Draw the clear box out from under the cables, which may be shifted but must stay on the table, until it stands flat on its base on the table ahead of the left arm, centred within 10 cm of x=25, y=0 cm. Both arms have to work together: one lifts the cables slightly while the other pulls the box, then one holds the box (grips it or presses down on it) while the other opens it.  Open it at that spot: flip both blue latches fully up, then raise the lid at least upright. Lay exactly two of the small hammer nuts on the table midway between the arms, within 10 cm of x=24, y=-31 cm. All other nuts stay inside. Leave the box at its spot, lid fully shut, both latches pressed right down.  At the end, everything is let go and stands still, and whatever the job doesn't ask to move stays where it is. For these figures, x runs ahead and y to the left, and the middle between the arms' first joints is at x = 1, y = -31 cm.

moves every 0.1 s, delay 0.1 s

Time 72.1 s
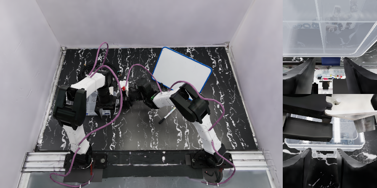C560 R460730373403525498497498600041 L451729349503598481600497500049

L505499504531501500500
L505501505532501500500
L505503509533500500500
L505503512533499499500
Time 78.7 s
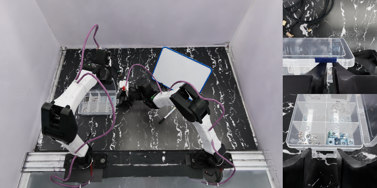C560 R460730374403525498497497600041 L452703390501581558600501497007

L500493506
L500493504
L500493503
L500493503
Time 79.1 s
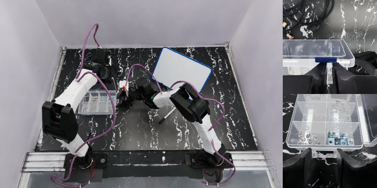C560 R460730374403525498497497600041 L452703391501582558600501497007

L500494503
L501497501
hold
hold
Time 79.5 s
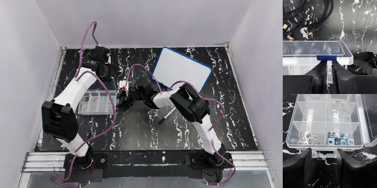C560 R460730374403525498497497600041 L452701392502581558600500497007

hold
hold
hold
hold
R500500500500500500531
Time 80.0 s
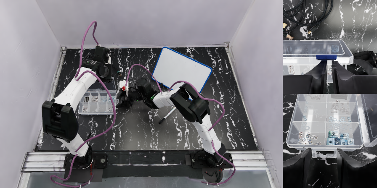C560 R460730374403525498497497600041 L452702391502582557600500497007

R500500500500500500531
R500498501501500500526
R496487506505501504500
R494479509507502506500
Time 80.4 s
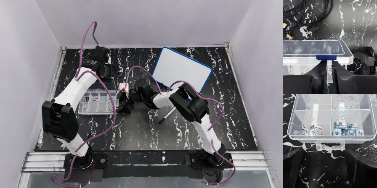C560 R462736371405531495496504600072 L452702391502582557600500496007

R493479509508502506500
R494479509508502506500
R499479509507502506500
R505480508506502505500
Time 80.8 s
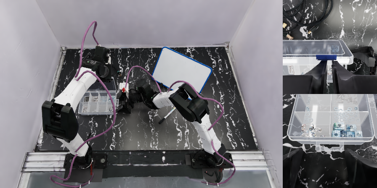C560 R461734372404528496496501600072 L452702391502582557600500497007

R520479506504502503500
R532476503503502502500
R542472502503504502500 L500500497
R545469499503505503500 L500500494
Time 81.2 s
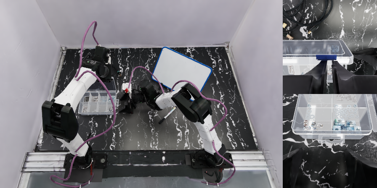C560 R467733371404529498498501600072 L452702391502582557600500496007

R540473494503505503500 L500500491
R538476489502506503500 L500501484
R538478488502507502500 L499502476
R540479488501510502500 L498502470
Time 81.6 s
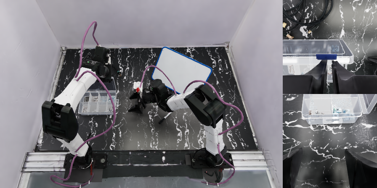C560 R482726368404528504504499600072 L452703389502582557600500496007

R542478491501512502500 L500502468
R542478493501513502500 L501505469
R543481493500514502500 L502510468
R543483492499514501500 L503514470501498500513
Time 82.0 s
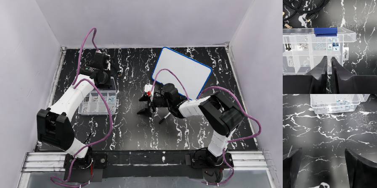C560 R495721363405527513513497599072 L452703380503582557600500495007

R543485491499514501500 L503516473501497500513
R543486491498514500500 L503517475502496500510
R545489490496514500500 L503520479502493501500
R546494488494514499500 L502522480501491502500
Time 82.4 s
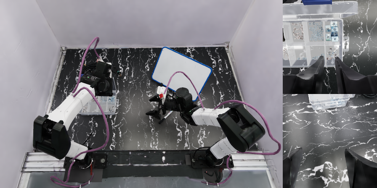C560 R507713359406523525524493597072 L454708373502583556600501495020

R546498486493514498500 L502522483501490503500
R546501485492514497500 L500523485501488503500
R545502485491514497500 L498523487502488504500
R542506486490513497500 L497521490502488504500
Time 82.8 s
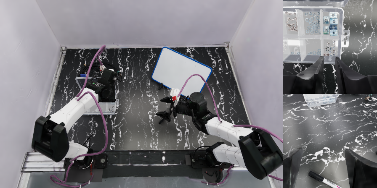C560 R519708356409521535534491594072 L455713369496584555600504500020

R533512488489510497500 L496518492502490504500
R528516488487508497500 L495518495501491503492
R523518488487506497500 L494520496500493503492
R521516488488505497500 L494522496499494503494
